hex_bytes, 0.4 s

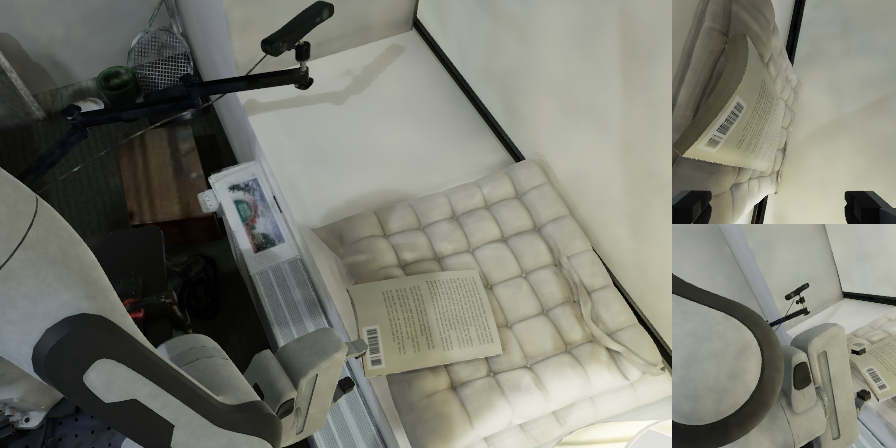R 20 723 220, 82 28 50, 16 -95 26, 75. Camera 938, 0 85 52, 100 0 0

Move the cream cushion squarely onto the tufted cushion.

7FF8027FF800800800000
